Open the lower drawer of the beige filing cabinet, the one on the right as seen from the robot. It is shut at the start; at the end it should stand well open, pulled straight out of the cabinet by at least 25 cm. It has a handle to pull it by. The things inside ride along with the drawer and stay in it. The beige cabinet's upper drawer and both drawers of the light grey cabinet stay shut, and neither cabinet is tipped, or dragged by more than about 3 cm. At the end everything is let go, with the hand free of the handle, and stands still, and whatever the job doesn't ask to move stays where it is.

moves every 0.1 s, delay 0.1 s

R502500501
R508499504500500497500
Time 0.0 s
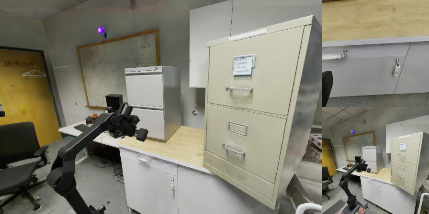C514 R467586426539565564585501447087

R518499507500499493500
R528498510499498489500
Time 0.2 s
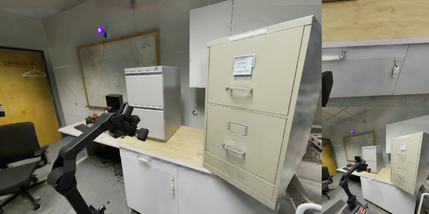C514 R469585427541564565585499447087

R537499512498498486500
R545498513497498483500
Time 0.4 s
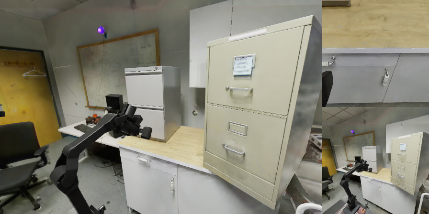C514 R475585429545562565585492449087

R551498511496498480500
R558499508495499478500
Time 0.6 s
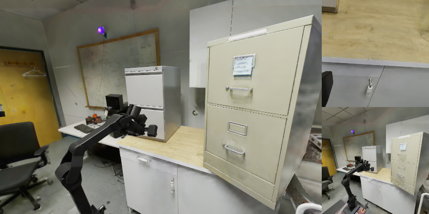C514 R484585432551557564585480451087

R563499505493500477500
R568500500491501476500
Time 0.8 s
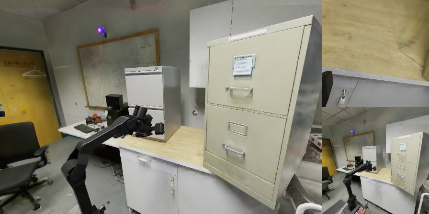C514 R496586434559551563581465453087

R570501494490502475500
R571502488488502474500
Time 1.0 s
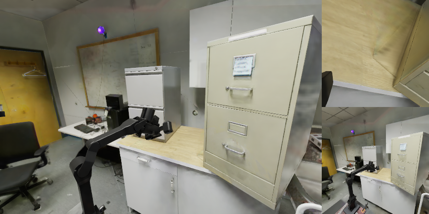C514 R509586434567544560574450455087

R571502483486503473500
R567504477485505474500
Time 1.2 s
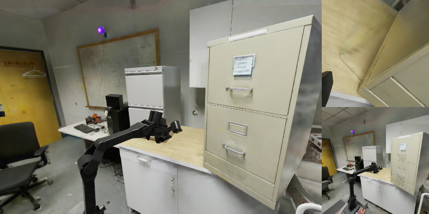C514 R523587431575536556563434459087

R566505472484506475500
R561507467483507478500
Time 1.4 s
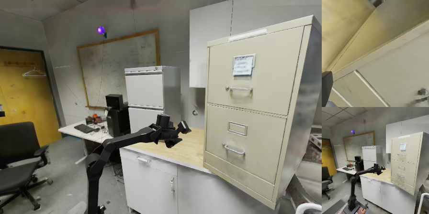C514 R537589427582528550548420465087

R555506465483508479500
R549506464483508481500
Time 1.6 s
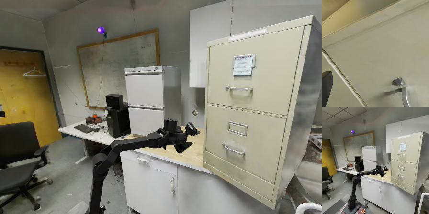C514 R549591421588521543534410474087

R543507464484508483500
R536506465485507485500
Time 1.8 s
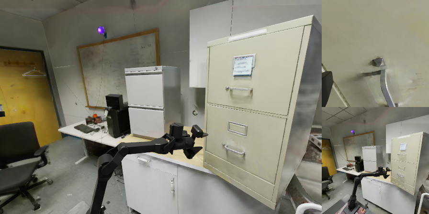C514 R558592414592513537521404483087

R529505468487507488500
R522505474490506491500
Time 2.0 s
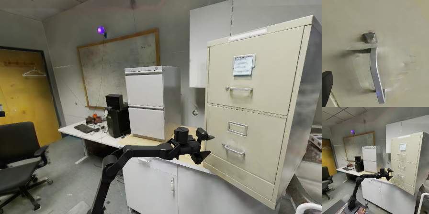C514 R565594407595508532511401492087

R515503481492505493500
R508503489495503496500
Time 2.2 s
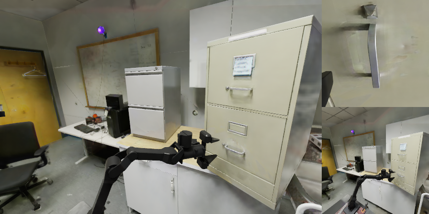C514 R570595402596504527505400499087

R503501495
R501500498
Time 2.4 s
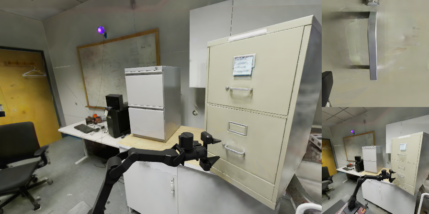C514 R571595400597502526502400502087

hold
hold
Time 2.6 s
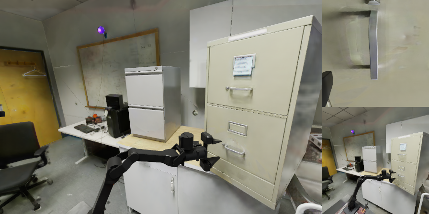C514 R571595400597502526502400502087

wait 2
R506501501501500500487
R512504502500500500487
R515505501
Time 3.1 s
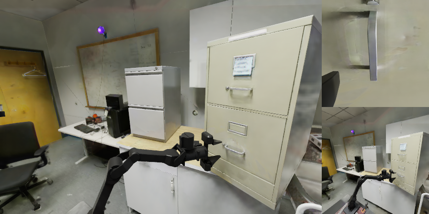C514 R572596401597502526502400501073

R513504501500500500505
R513503502500499500480
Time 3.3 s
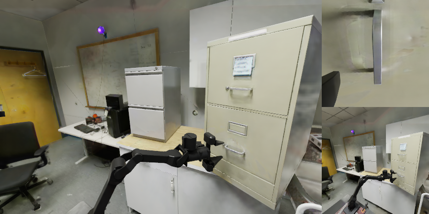C514 R575597401597502525502400501075

R512502502500499500483
R512502502500500500494
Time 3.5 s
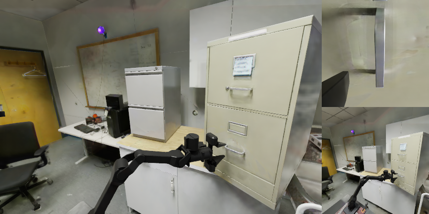C514 R578598401597502526502400501055

R511502502500500500509
R508501501
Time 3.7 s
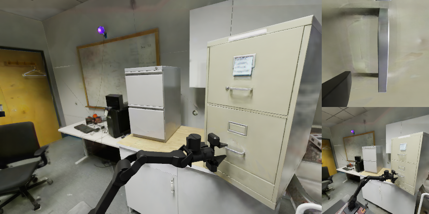C514 R580598402597503526502400501057

R506501501500500500484
R507502502500500500484
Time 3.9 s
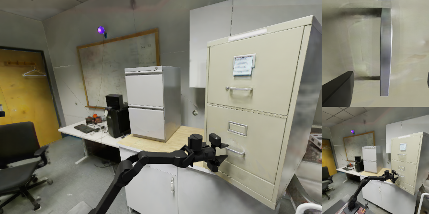C514 R582599402597503526502400501051

R508501501500500500494
R507501501500500500508
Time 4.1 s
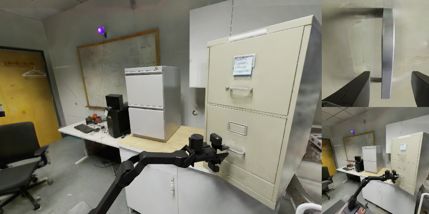C514 R583599402597503526502400501037

R506500501
R505500501
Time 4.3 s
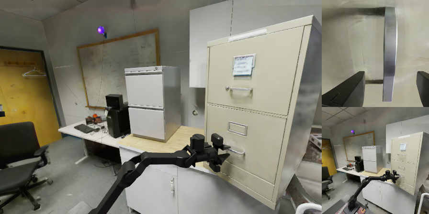C514 R584599402597503526502400501038

R505500500
R505502501
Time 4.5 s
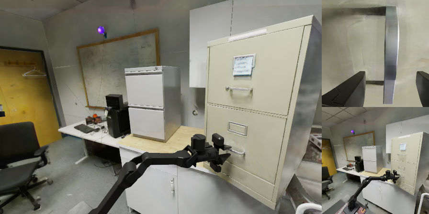C514 R586599403597503526502400501038

R504501500
R503500501500500500488
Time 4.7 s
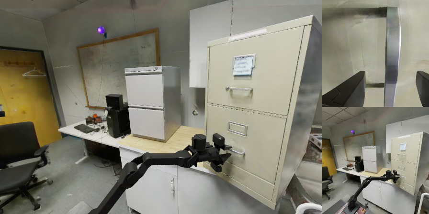C514 R586600403597503526502400501038

R503499501500500500488
R504500501
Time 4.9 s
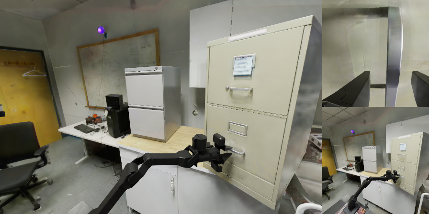C514 R587600403597503526503400501025

R504500501500500500507
R504499501
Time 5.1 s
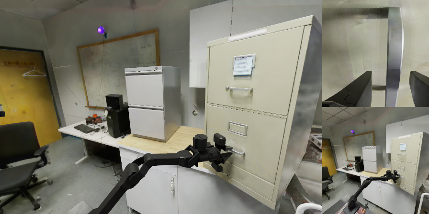C514 R588600403597503526503400501027

R504501501
R504500501
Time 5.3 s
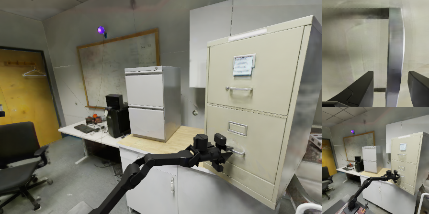C514 R589600403597503526503400501026

R504500501
R504500500
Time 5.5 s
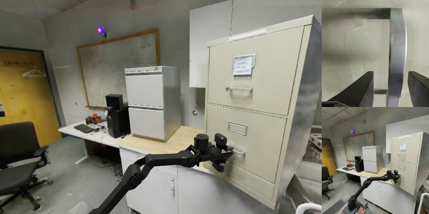C514 R589600404597503526503400501026

R502499500500500500475
R501500499500500500475
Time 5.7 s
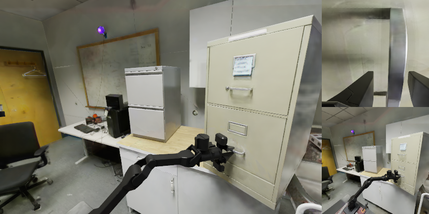C514 R590600404597503526503400501019

R500500500500500500488
R500501500500500500493
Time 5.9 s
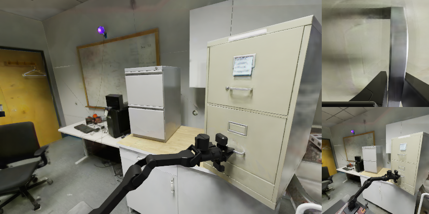C514 R590600404597503525503400502008

R500501500500500500493
R500500500500500500493
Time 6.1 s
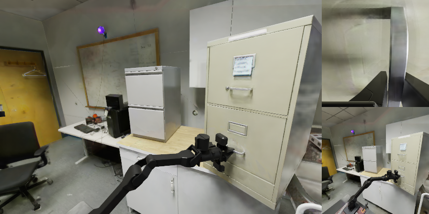C514 R590600404597503525503400501008

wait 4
R498500499
R495500497
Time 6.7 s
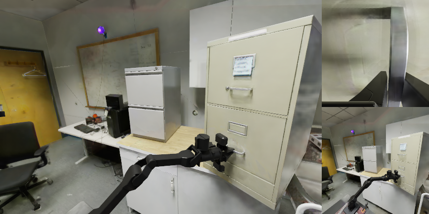C514 R590600404597503526503400501007

R491501494
R489502492
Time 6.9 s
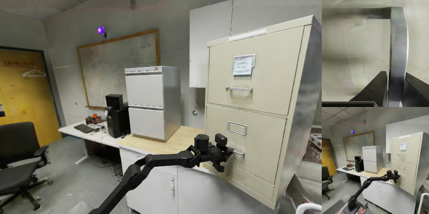C514 R589600403597503526502400501007

R488502491
R487500491
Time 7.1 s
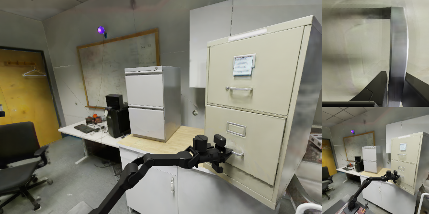C514 R587600401597503526502400501007

R487501490
R487502491
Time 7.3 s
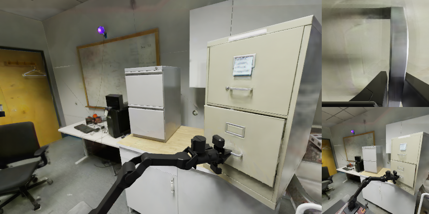C514 R584600399597503526502400501007

R487501491
R490500492
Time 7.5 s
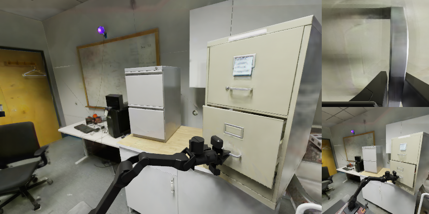C514 R582600398597502525502400501007

R490501492
R488501491
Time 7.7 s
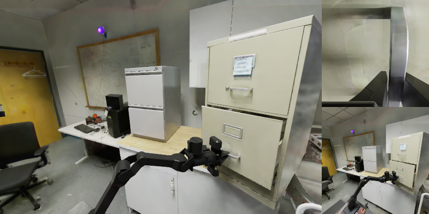C514 R580600396597503526502400501007

R487501491
R487501490
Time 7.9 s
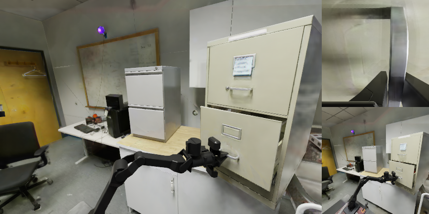C514 R577600394597503526502400501007

R487501491
R487501491
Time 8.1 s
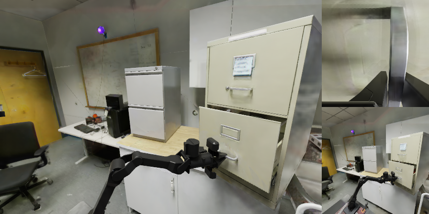C514 R575600393597503525502400501007

R488501491
R490501491
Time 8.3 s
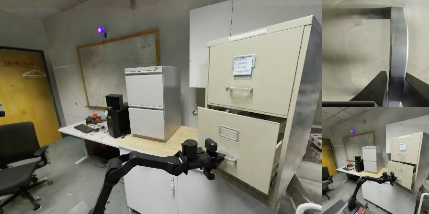C514 R573600391597502525502400501007

R489500492
R488501492
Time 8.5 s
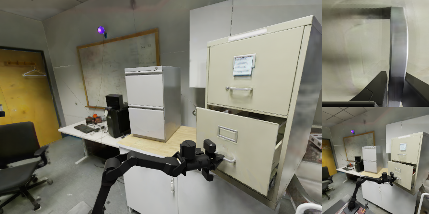C514 R571600389597502526502400501007

R487501491
R487501490
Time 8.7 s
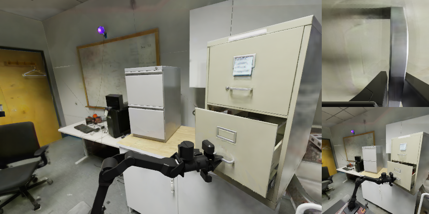C514 R568600388597502525502400501007

R487502491
R487501491
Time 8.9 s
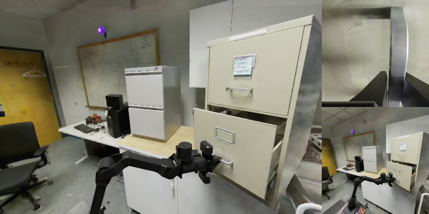C514 R566600386597502525502400501007

R487501491
R489501493
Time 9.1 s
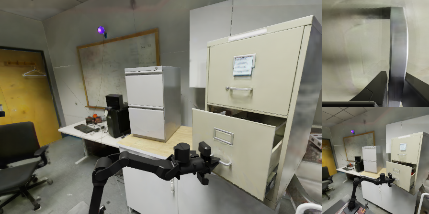C514 R563600384597502525502400501007

R489500492
R488501491
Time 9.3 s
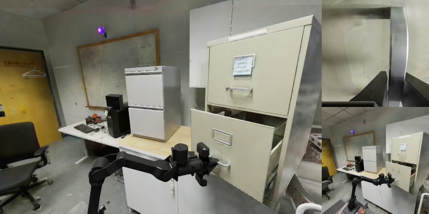C514 R561600382597502525502400501007

R487501491
R487500491
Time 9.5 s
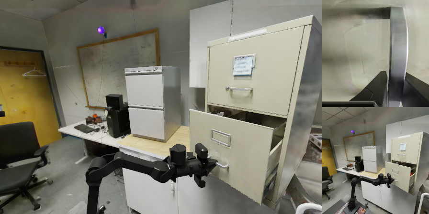C514 R559600381597502525502400501007

R487501491
R487501491
